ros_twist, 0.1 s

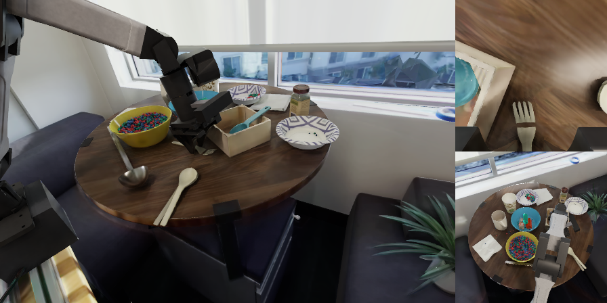R 399 -158 15, 11 -24 -97, -99 -15 -7, 33. Camera 137 -587 335, 54 62 -58, 70 -70 -10

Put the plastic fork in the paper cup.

twist: {linear: {x: -0.012, y: -0.003, z: 0.003}, angular: {x: -0.03, y: 0.09, z: 0.02}}
gripper: {position: 0.000}
